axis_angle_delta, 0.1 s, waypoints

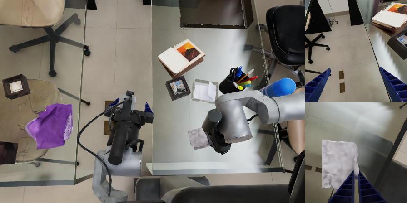R 181 -79 47, -15 -18 -97, -90 -38 21, 9. L 337 223 85, 80 -12 -59, -16 -99 -1, 103. Camera 141 198 841, 25 -7 -97, -2 -100 6

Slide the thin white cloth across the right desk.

right position: -0.4 0.1 -0.9; rotation: 0.19 0.07 0.98 0.4; gripper: 0.0
